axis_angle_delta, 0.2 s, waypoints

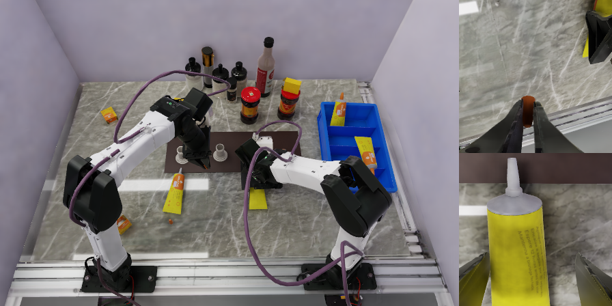R 285 -102 23, 46 -4 -89, 1 -100 5, 68. L 286 64 155, 15 -28 -95, -7 -96 28, 11. Camera -181 1 957, 53 -1 -85, -1 -100 0

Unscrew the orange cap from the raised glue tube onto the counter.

right position: 0.2 -0.8 4.5; rotation: 0.86 0.26 0.45 1.6; gripper: 6.9
left position: -0.2 -0.2 -0.2; rotation: 0.19 0.58 0.79 0.3; gripper: 0.0
